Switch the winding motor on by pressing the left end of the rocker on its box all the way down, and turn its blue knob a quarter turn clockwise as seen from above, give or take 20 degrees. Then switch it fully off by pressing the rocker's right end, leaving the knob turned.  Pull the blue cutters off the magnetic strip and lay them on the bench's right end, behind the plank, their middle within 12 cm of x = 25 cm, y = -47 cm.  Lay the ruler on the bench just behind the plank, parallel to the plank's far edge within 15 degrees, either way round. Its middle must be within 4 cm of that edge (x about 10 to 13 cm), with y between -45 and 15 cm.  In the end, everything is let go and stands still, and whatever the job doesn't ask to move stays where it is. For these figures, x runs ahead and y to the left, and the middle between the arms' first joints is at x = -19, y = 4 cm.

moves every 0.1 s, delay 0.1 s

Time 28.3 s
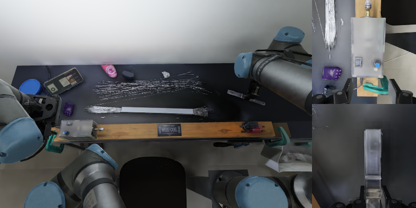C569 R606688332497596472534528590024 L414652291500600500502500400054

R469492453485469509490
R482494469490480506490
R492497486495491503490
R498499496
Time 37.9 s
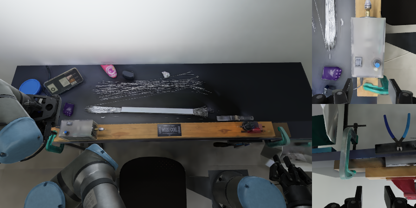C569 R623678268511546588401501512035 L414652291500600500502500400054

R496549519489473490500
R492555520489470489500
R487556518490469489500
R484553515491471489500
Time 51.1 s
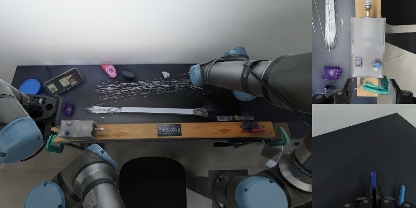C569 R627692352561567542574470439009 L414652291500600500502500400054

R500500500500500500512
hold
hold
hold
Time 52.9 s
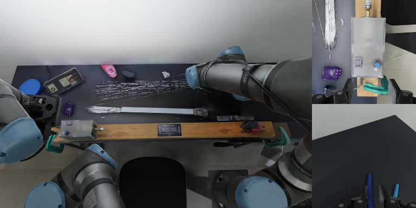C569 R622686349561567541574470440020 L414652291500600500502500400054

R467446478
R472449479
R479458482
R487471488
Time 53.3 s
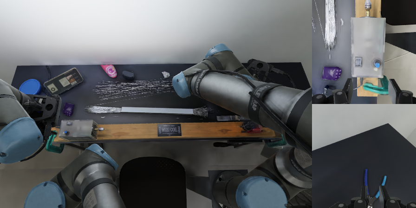C569 R611667341561567541574470440020 L414652291500600500502500400054

R494487495
R498496499
hold
hold
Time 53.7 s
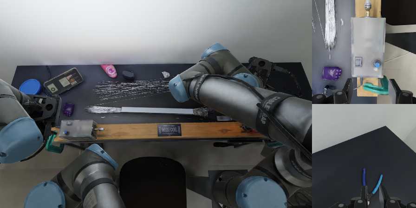C569 R608662339561567541574470440020 L414652291500600500502500400054

hold
hold
hold
hold
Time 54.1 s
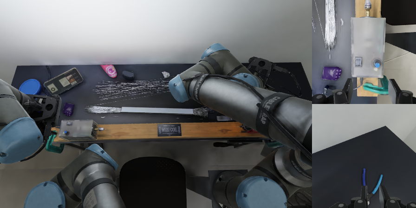C569 R608662339561567541574470439020 L414652291500600500502500400054

hold
hold
hold
hold
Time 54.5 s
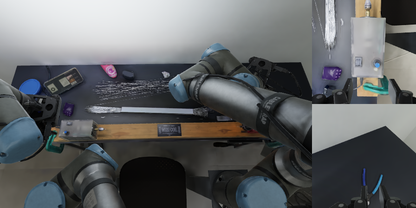C569 R608662339561567542574470439020 L414652291500600500502500400054

hold
hold
hold
hold
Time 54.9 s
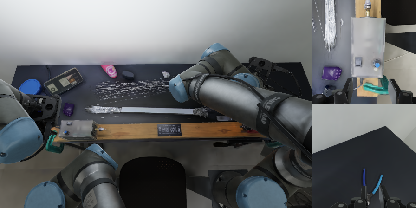C569 R608662339561567542574470439020 L414652291500600500502500400054

done
